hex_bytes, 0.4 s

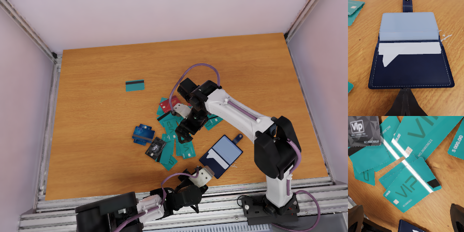R 40 791 219, -26 91 -31, 56 40 72, 86. L 101 840 81, 62 52 59, 68 2 -74, 0. Camera 864, -2 94 34, 100 2 0

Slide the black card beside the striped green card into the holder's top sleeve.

92C5678DA6457D57560007FD7FA81180880E80BFFF
